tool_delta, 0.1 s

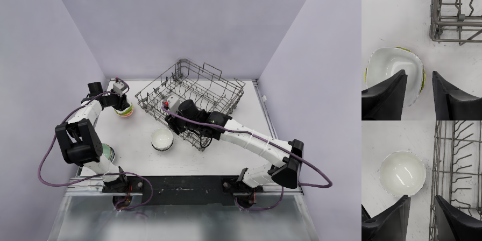R -34 606 344, -65 59 47, 58 -2 82, 31. L -320 711 541, 48 59 65, 79 3 -61, 33. Camera 853, 0 86 51, 100 0 0

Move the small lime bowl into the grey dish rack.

R496461524513495487499 L500500500500500500499
